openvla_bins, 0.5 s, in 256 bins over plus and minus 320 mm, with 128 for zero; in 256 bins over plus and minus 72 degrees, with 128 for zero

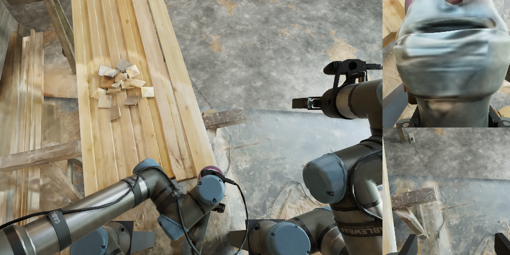R 353 -69 667, 1 -8 100, 100 0 -1, 88. L 49 297 864, 1 43 90, 94 30 -15, 65. Camera 1014, -2 -43 -90

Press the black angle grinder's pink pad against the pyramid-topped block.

128 128 128 128 128 128 255 117 112 137 129 126 120 73
